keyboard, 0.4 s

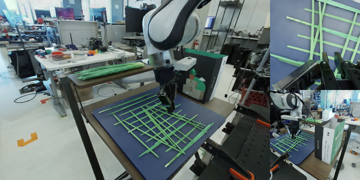R 155 299 433, 29 93 -24, -54 -5 -84, 19. Camera 361, 2 46 89, 100 -4 0

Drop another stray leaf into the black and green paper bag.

> f11 x1
